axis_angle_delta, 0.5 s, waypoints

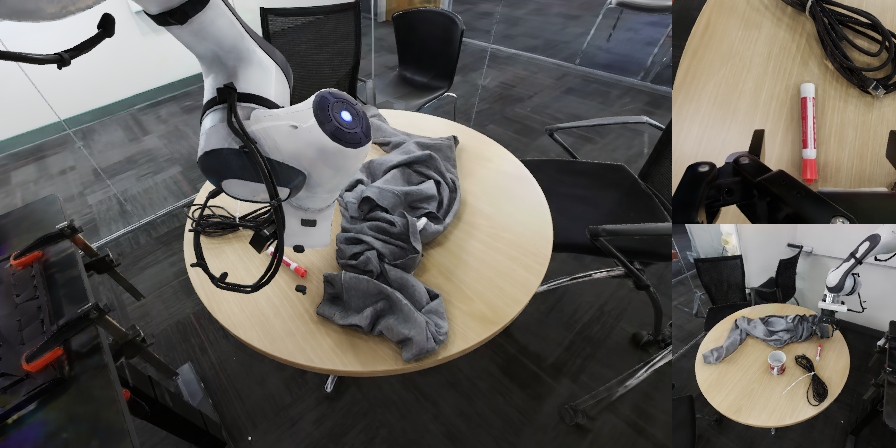R 497 -82 128, -9 54 -83, 99 17 0, 88. Camera 341 -499 577, 39 57 -72, 76 -64 -10

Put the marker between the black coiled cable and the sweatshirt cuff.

done
